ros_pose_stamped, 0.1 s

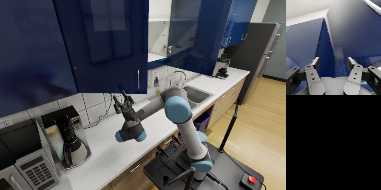R 349 383 770, 52 13 84, 24 -97 0, 58. Camera -254 724 1158, 66 -57 -50, -65 -76 0
pose: {position: {x: 0.3487, y: 0.3830, z: 0.7696}, orientation: {x: -0.277, y: -0.033, z: -0.953, w: 0.116}}
gripper: {position: 0.0578}

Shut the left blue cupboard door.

pose: {position: {x: 0.3610, y: 0.3634, z: 0.7695}, orientation: {x: -0.276, y: -0.029, z: -0.955, w: 0.107}}
gripper: {position: 0.0576}
